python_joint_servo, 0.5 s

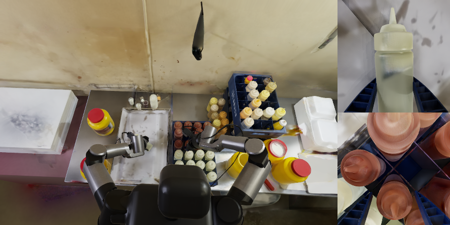R joints 90 -161 -77 -103 101 -38 111, 408 -120 151, 22 25 -94, 76 -65 0, 70. L joints -63 52 -89 -91 -138 -50 136, 436 207 42, 39 3 -92, 78 -54 31, 52. Camera 4 28 1359, 47 0 -88, 4 -100 2
right.servo_j([1.569, -2.806, -1.342, -1.796, 1.764, -0.669, 1.942])
right.gripper.move(0.070)
left.servo_j([-1.091, 0.906, -1.562, -1.584, -2.409, -0.873, 2.369])
left.gripper.move(0.052)

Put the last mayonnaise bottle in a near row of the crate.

right.servo_j([1.492, -2.738, -1.372, -1.864, 1.673, -0.738, 1.909])
right.gripper.move(0.072)
left.servo_j([-1.130, 1.027, -1.510, -1.732, -2.323, -0.895, 2.315])
left.gripper.move(0.011)
